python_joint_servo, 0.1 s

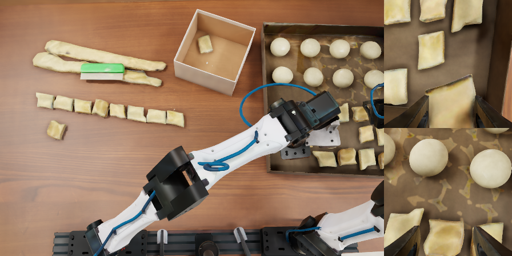R joints -44 104 64 -23 -30 -45, 352 -477 85, 63 9 -77, 13 -99 -1, 47. L joints -62 137 126 -60 8 26, 236 -238 108, 3 -36 -93, -100 -2 -2, 37. Camera 38 27 919, 29 0 -96, -2 -100 -1
right.servo_j([-0.772, 1.817, 1.112, -0.393, -0.529, -0.788])
right.gripper.move(0.047)
left.servo_j([-1.076, 2.395, 2.199, -1.048, 0.139, 0.459])
left.gripper.move(0.037)

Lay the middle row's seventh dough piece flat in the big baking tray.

right.gripper.move(0.049)
left.servo_j([-1.099, 2.627, 2.482, -1.144, 0.220, 0.604])
left.gripper.move(0.035)
